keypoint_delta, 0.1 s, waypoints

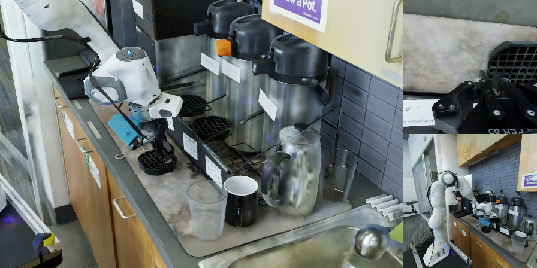R -99 782 1266, 22 97 13, -49 0 87, 19. Camera 973, 0 48 88, 100 1 0

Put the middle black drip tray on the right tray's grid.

R500480501501499494498499502
